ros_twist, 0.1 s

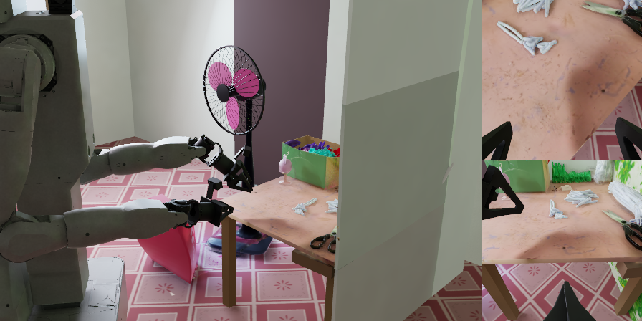R 555 -48 126, 79 56 -26, 57 -82 -1, 0. L 642 150 128, 75 -10 -65, -13 -99 0, 89. Base. Camera 379 -1640 879, 12 93 -34, 99 -13 0

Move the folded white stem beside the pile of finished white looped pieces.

right_twist: {linear: {x: 0.000, y: 0.000, z: 0.000}, angular: {x: 0.00, y: 0.00, z: 0.00}}
right_gripper: {position: 0.000}
left_twist: {linear: {x: 0.000, y: 0.000, z: 0.000}, angular: {x: 0.00, y: 0.00, z: 0.00}}
left_gripper: {position: 0.089}
cmd_vel: {linear: {x: 0.053, y: 0.000}, angular: {z: 0.00}}
